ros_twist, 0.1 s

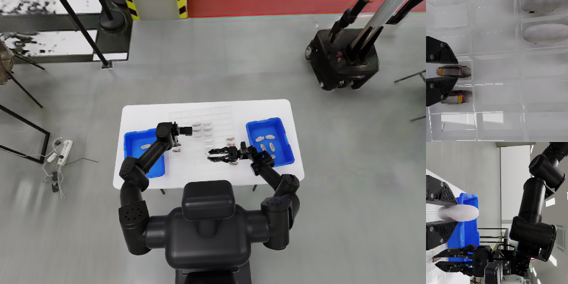R 383 -16 163, -2 100 0, 100 2 -1, 22. L 521 198 34, 0 -1 -100, -100 2 0, 19. Camera 6 -22 1328, 37 -2 -93, -5 -100 0

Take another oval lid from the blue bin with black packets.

right_twist: {linear: {x: 0.000, y: 0.000, z: 0.000}, angular: {x: 0.00, y: 0.00, z: 0.00}}
right_gripper: {position: 0.000}
left_twist: {linear: {x: -0.001, y: 0.000, z: 0.004}, angular: {x: 0.00, y: 0.00, z: 0.00}}
left_gripper: {position: 0.018}
